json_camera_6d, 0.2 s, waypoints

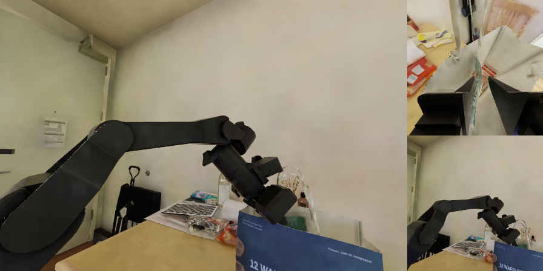R 161 179 331, 66 75 -1, 13 -12 -98, 25. Camera 398, 3 -100 9
{"arm": {"position": [0.161, 0.179, 0.331], "rotation": [0.741, -0.648, 0.174, 0.126, -0.121, -0.985], "gripper": 0.025}}

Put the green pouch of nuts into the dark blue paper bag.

{"arm": {"position": [0.152, 0.166, 0.333], "rotation": [0.733, -0.655, 0.182, 0.134, -0.123, -0.983], "gripper": 0.025}}
